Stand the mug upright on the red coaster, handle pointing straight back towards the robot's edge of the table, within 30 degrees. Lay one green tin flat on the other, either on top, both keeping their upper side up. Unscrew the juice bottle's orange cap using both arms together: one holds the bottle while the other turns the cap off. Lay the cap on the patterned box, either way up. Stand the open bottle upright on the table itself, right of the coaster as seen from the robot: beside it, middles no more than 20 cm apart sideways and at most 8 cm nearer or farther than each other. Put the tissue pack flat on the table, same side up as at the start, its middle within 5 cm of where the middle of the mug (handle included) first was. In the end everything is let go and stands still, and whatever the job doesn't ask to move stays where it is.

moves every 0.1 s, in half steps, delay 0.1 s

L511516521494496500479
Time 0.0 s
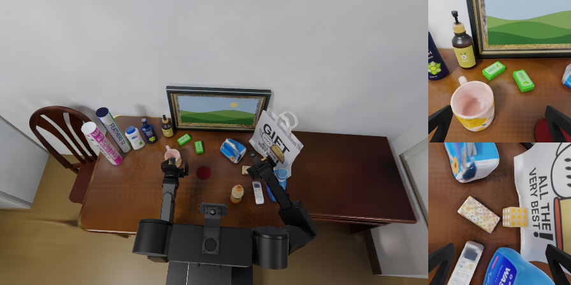C560 R569789379504582557583465544100e616772292 L455788385508535593600499492099e437801271

L528532542488494501479
L542538560486492499489
L554540561486494497500
L549546557484494497500
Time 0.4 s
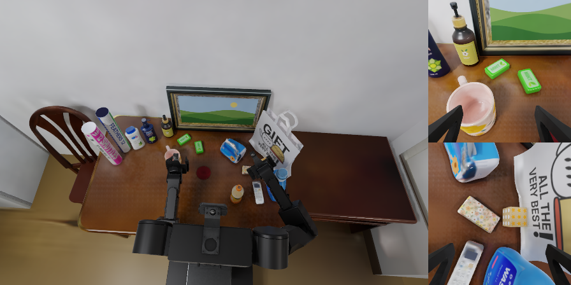C560 R569789379504582557583465544100e616772292 L459793394500542591600501499077e442801279

L543548558484492497500
L547542559484494497500e524490571
L551542559484494497500e518486575
L549540559484496501500
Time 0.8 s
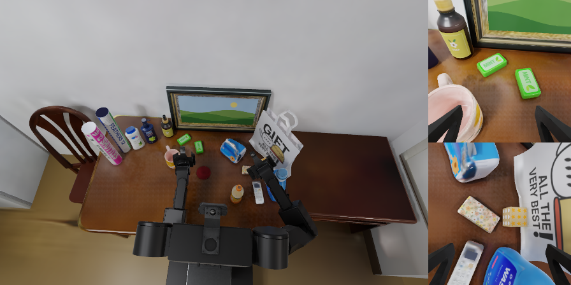C560 R569789379504582557583465544100e616772292 L465801405495551586600500506077e450800292

L543544558484494501500
L553544555484494497500
L555544555482492497500e526472577
L549544555484492499500e519466579
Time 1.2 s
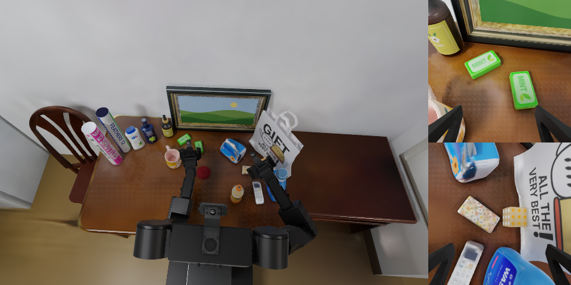C560 R569789379504582557583465544100e616772292 L472808416489559580599499515077e455796305

L547544555484496501500
L526536531488498499500
L529538522488498497500
L519538523490494499500e504476542
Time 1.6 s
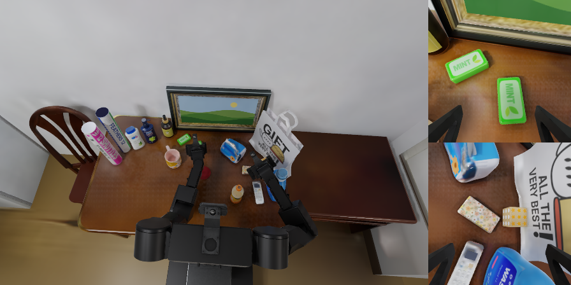C560 R569789379504582557583465544100e616772292 L477813424486564575599501517077e458790317

L522538527488494499500e503470550
L519518523494502504500
L511520513496500500500
L504530504494498498500
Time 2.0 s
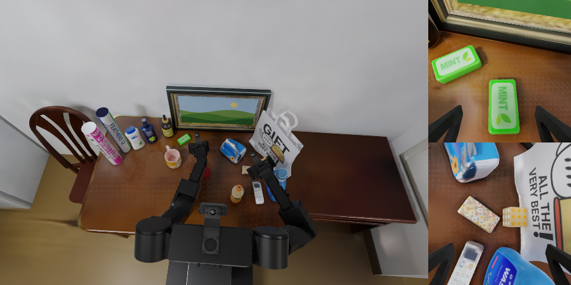C560 R569789379504582557583465544100e616772292 L480818428485567572598501520077e459787323

L506528504494498498500e493486520
L508512506e489486519
L507502510500504506500
L496508508498500502500
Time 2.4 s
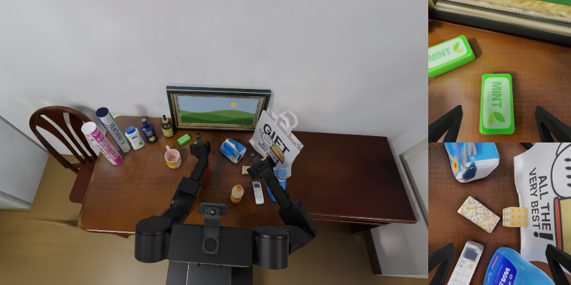C560 R569789379504582557583465544100e616772292 L482822428486570570598499521077e460785325

L494518506
L496518506
L500512504
L500506502e491490515
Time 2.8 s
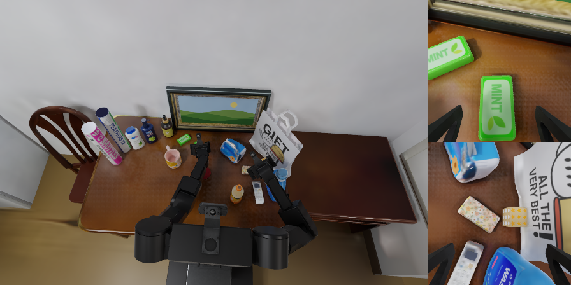C560 R569789379504582557583465544100e616772292 L482824429485570570598500521077e459784326

Le489490513
L494494506
L492496506
L492498504
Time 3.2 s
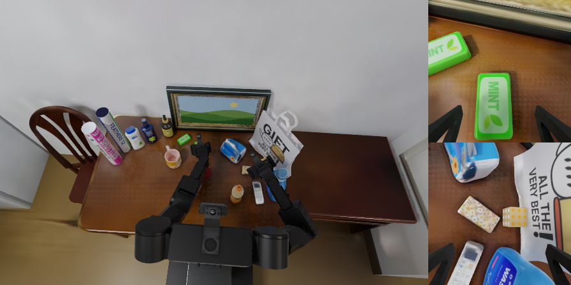C560 R569789379504582557583465544100e616772292 L483825429486571569598499521077e459784327

L494498502
L496500500
hold
hold
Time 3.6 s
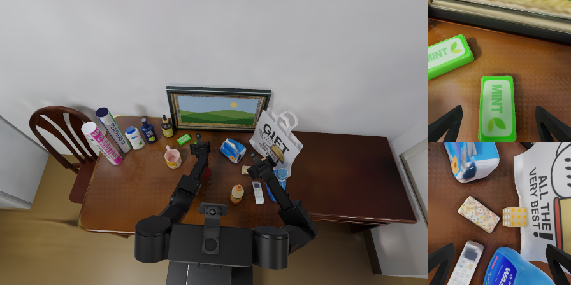C560 R569789379504582557583465544100e616772292 L482824429485570570598500521077e458783328

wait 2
L498514504498498500500
L495528510
L495540510498496500500
L494544506
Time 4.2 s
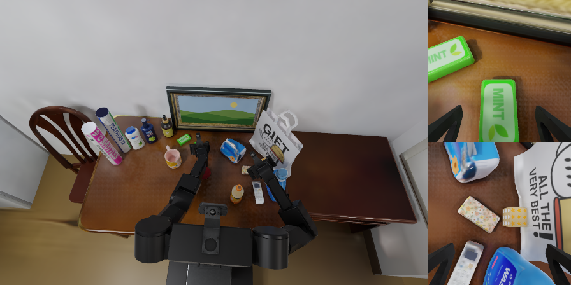C560 R569789379504582557583465544100e616772292 L479827432483569571597501522077e458782330

L498542500
L508534498
L514522497e503488514
L518512497e501488512
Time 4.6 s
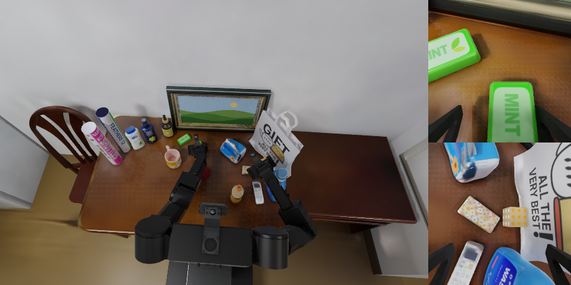C560 R569789379504582557583465544100e616772292 L477833432482570569597500524077e458780332

L510500501
L506500502
L506502500500500500460
L506502498498500498460
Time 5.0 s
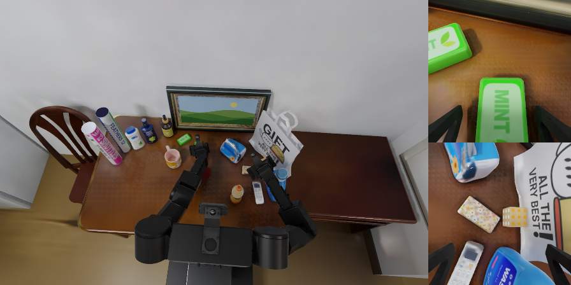C560 R569789379504582557583465544100e616772292 L479834432483570569597500523064e459778333

L506500500500500498460
L504498500500500500460
L502500500500500500460
L500500500500500500460
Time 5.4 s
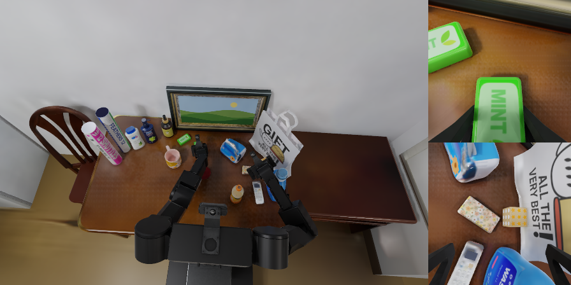C560 R569789379504582557583465544100e616772292 L479834432483571569597500523047e459778333

L500488500
L502476498
L504452498
L506434498
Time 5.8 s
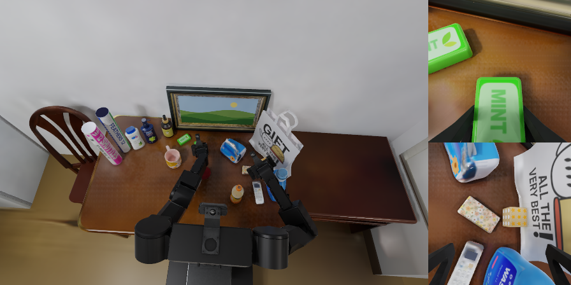C560 R569789379504582557583465544100e616772292 L481829432484572567597500524047e458778333

L498458496
L494488496
L494508492
L495512490
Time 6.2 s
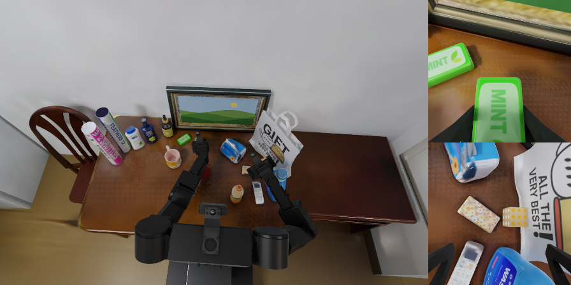C560 R569789379504582557583465544100e616772292 L481823433484571569597499523047e457779332

L495512490
L495512490
L496508492
L496500498
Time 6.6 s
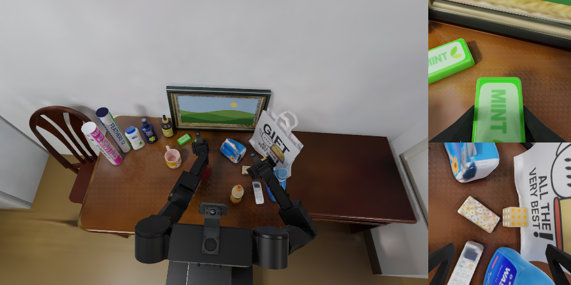C560 R569789379504582557583465544100e616772292 L481825432484571568597500523047e457780332

L500496502
hold
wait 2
L481494517500512500490
L462488534500522500490
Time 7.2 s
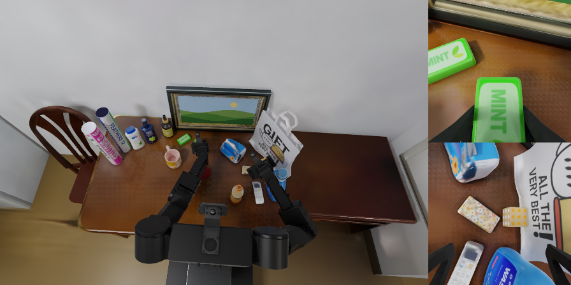C560 R569789379504582557583465544100e616772292 L482825432488571569598500518047e454780332

L430484542502520502490
L425476550502518502490
L439472548502520500490
L442476543500522500490
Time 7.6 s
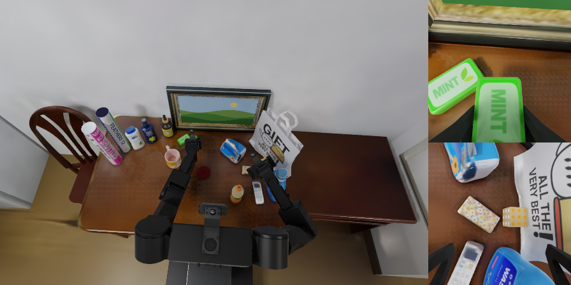C560 R569789379504582557583465544100e616772292 L471823439497571571600500503047e444777334

L436490534500520500490
L432496530498514502490
L449500521498508500490
L469506516498508500490
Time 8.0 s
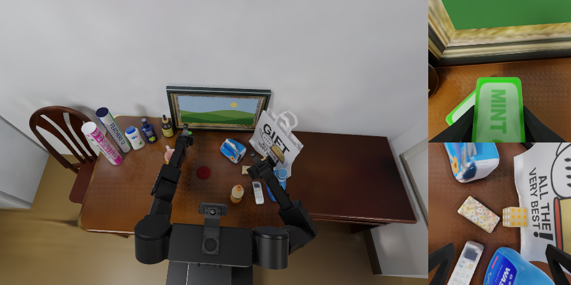C560 R569789379504582557583465544100e616772292 L461821444508570571599501488047e435772337

L481514511498510500490
L480514509498506500490
L476514507
L484512505498500498490
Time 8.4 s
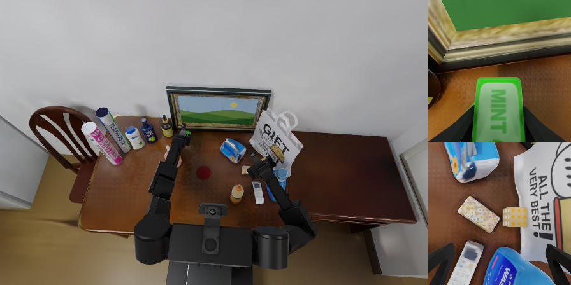C560 R569789379504582557583465544100e616772292 L458824446512570570598501482047e433768340

L494512504
L494510504
L498508506500502500490
L502510506
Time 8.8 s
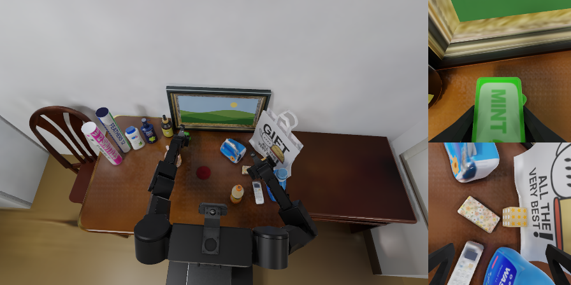C560 R569789379504582557583465544100e616772292 L457827446514570570598501480047e433767341

L500504506
L500500504498500498530
L502494506498500498530
L502494506500498498528
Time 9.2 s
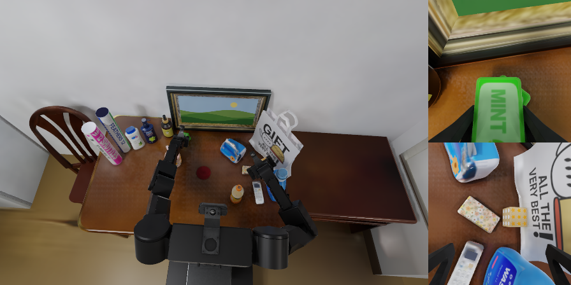C560 R569789379504582557583465544100e616772292 L456828446514571570598501480058e433766342

L502494506500498500508
L504496504
L502496504
L502496502
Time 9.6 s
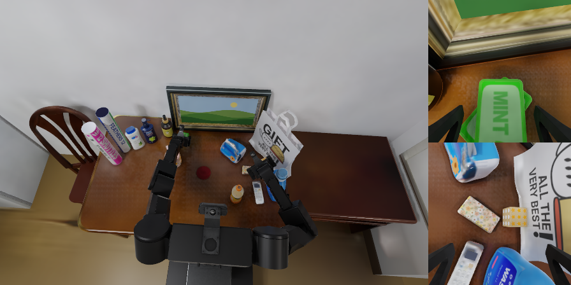C560 R569789379504582557583465544100e616772292 L455827447513570570598501480075e433765342

hold
L504502500
L504502500
L504502500
L504500500
hold
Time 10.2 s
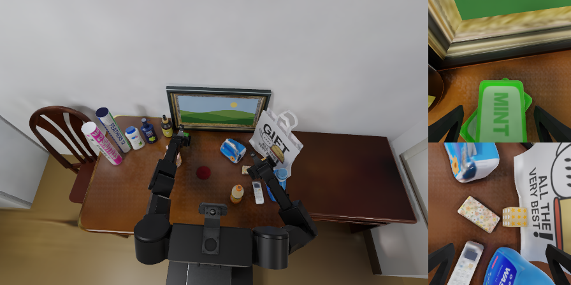C560 R569789379504582557583465544100e616772292 L456827446513571569598501480075e433765342

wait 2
L500492498
L500484496
L500474496
L497482490
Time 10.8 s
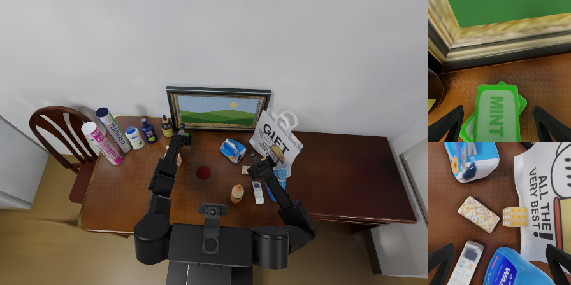C560 R569789379504582557583465544100e616772292 L457824447513571569598501480075e433766342

L489484483
L481474481
L481470485498510500500
L489472489494522502500
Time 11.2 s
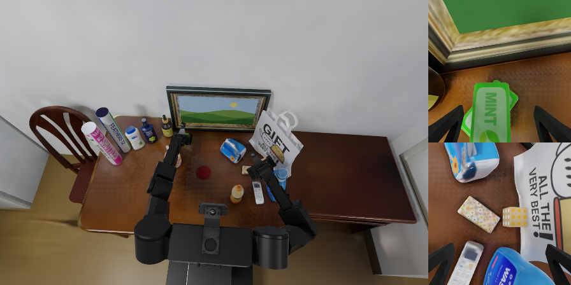C560 R569789379504582557583465544100e616772292 L459820444515572568597500478075e430768339

L481474487490528507500
L481468487488532509500
L481460491491534511500
L485462489492534508500
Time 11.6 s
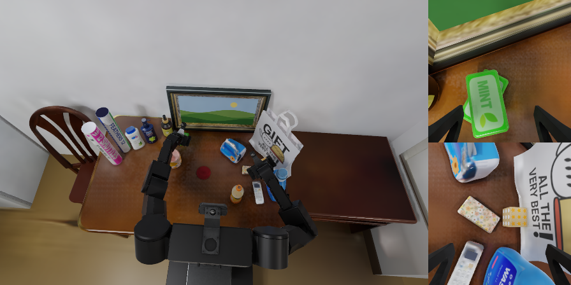C560 R569789379504582557583465544100e616772292 L459816440527578556590500456075e425765339

L485476481491534511479
L479490475487534513479
L477492475487532515481
L479488477491532515494
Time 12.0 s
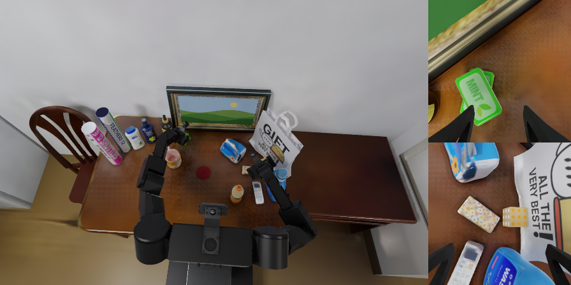C560 R569789379504582557583465544100e616772292 L460811435536585539572501431050e421757343

L481488477493532514500
L477496475491532515500
L475496475491534517500
L475494477493532516500
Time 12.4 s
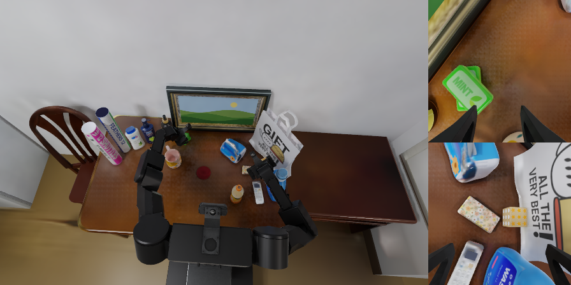C560 R569789379504582557583465544100e616772292 L461809430538589526553503415046e421751347

L477492477495532516500
L478496473495534516500
L479496475495534516500
L481492477497534516500
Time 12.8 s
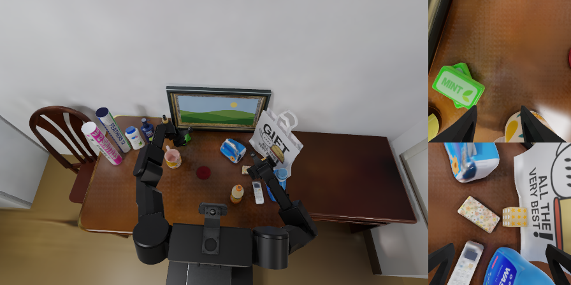C560 R569789379504582557583465544100e616772292 L459808423533594512525504403046e422742351

L483490479499534516500
L485492477501536516500
L491490477503538516500
L489484479503538516500
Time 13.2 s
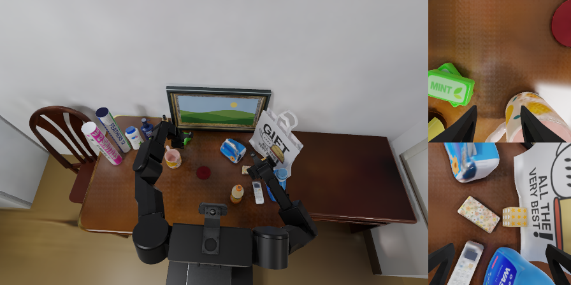C560 R569789379504582557583465544100e616772292 L458807418526597504500504400046e423736354

L481482481505538516500
L479480483507538516500
L479482481507540516500e480452503
L481484481507542516500e482446503
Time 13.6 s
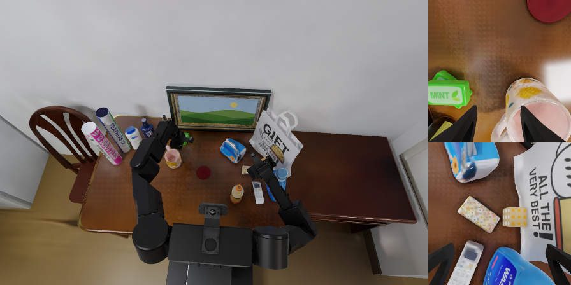C560 R569789379504582557583465544100e616772292 L457805414518598500473505404046e421730355

L471484484507542518500
L473486482507540514500
L471494484507540514500
L471498488507538512500
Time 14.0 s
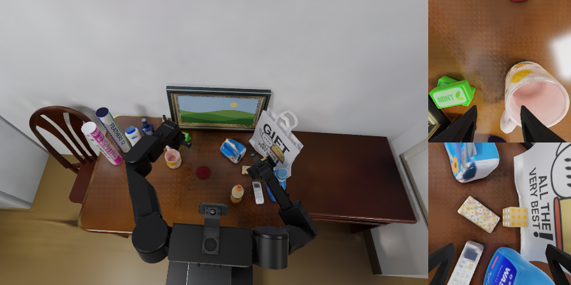C560 R569789379504582557583465544100e616772292 L453802412510599502450507413046e419722355

L479498489505524510500
L485504491502514506500
L490512495502512502500e498488500
L486516495502510504500
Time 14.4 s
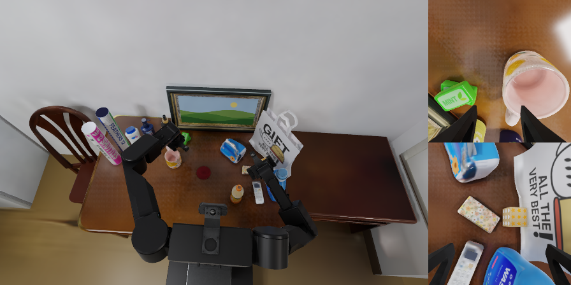C560 R569789379504582557583465544100e616772292 L451804412507600505436508424046e418718355

L484514495500510506500
L486512497500508504500
L490508495
L494500496
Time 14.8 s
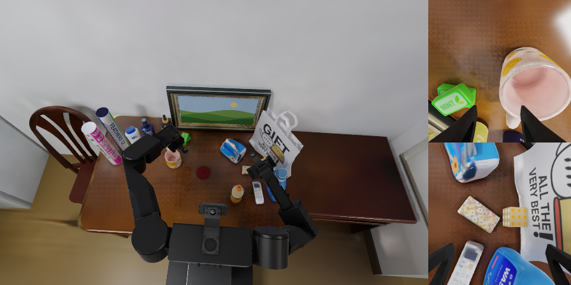C560 R569789379504582557583465544100e616772292 L450805411505600505432507427046e419717356

L496500496
L496500496
L496500498
L494500498
L492500498
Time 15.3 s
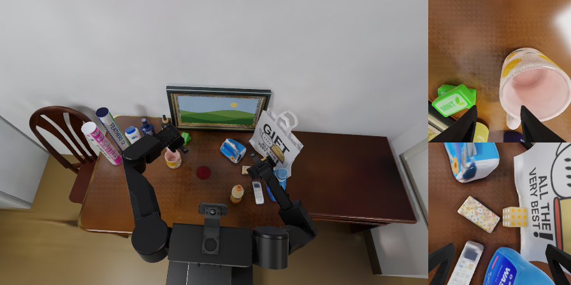C560 R569789379504582557583465544100e616772292 L450806411505600505432507427046e419717356

L494500498
hold
hold
hold
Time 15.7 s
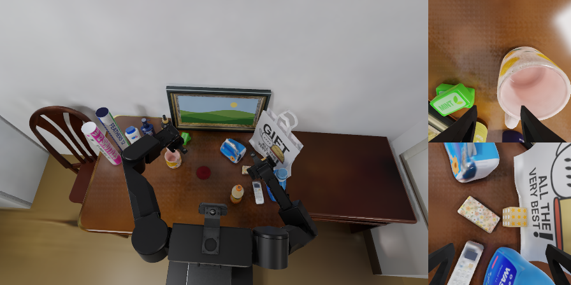C560 R569789379504582557583465544100e616772292 L449806411505600504432506427046e418717355

hold
L500520502
L500542502
L498560500
L496574492
L505576490
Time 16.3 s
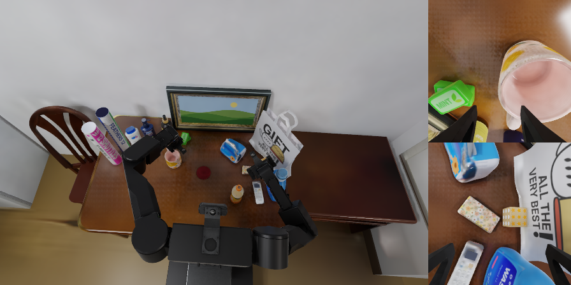C560 R569789379504582557583465544100e616772292 L448810413505600507432508427046e419720356

L508566494
L504552496
L502544494
L502532494
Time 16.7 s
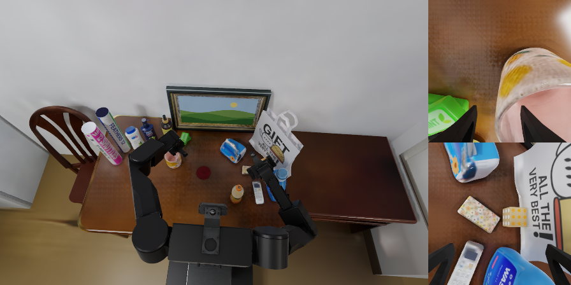C560 R569789379504582557583465544100e616772292 L448819413505600506432508427046e424725357

L504524494
L504518494
L504518492
L506518492498500500460
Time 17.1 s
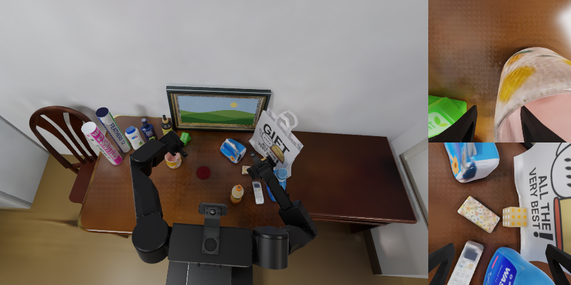C560 R569789379504582557583465544100e616772292 L448821413505600506432508427046e425727357

L506518492498500500460
L506514492498500500469
L504506498500500500490
L504506496500500500492
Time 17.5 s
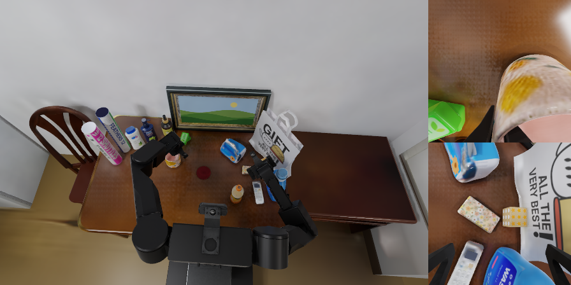C560 R569789379504582557583465544100e616772292 L448822413504600506432507427009e425727357

L502506496498500500492
L502506496498500500492
L502494496
L502482496
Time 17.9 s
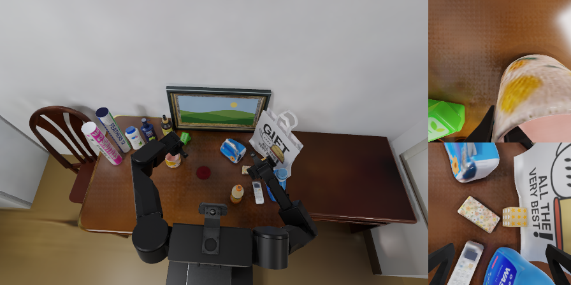C560 R569789379504582557583465544100e616772292 L448822413504600505433507427009e425727357

L502464498
L502446502
L503450510
L491454523508500498492
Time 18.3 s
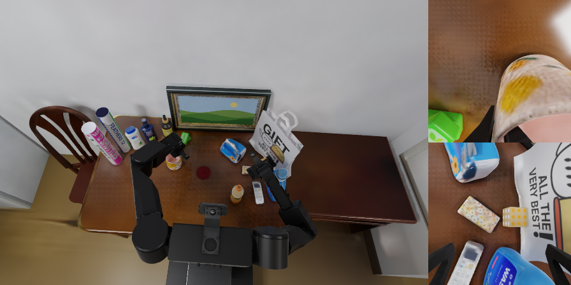C560 R569789379504582557583465544100e616772292 L451822409503600501431503428009e425727357

L490458527508498498492
L491464523506498498492
L495464522506498498492
L495464522506498498492
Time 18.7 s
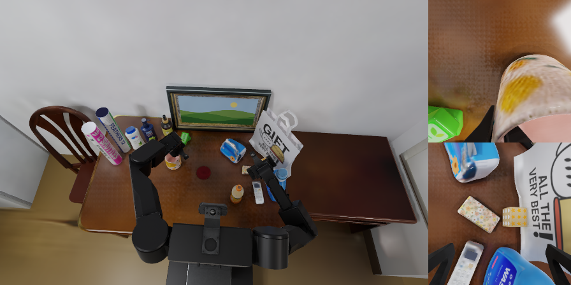C560 R569789379504582557583465544100e616772292 L450820409503600502431504428009e424726356

L497470520
L497484510
hold
hold
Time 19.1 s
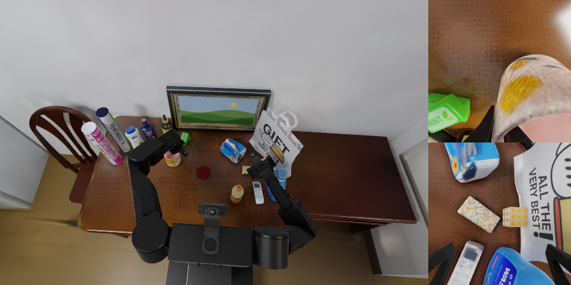C560 R569789379504582557583465544100e616772292 L449816412504600505432507427009e423724356

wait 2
L508500494500484500492
L515502487500466500492
L523508481500462498492
Re514480507 L522518473496462496492
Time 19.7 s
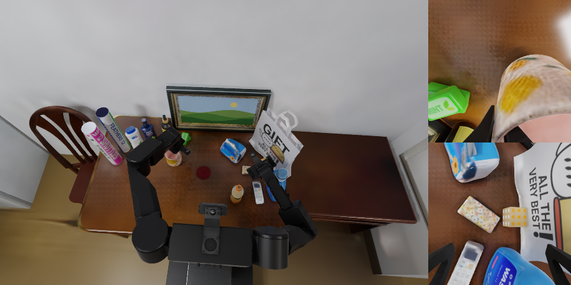C560 R569789379504582557583465544100e616771292 L452814412502600508447508416009e420727355

Re519476509 L516520471496462498492
R504498500 L515514477498460498492
R485474513494496506500 L515514479498458496492
R467454522489494513500 L511514479498458496492
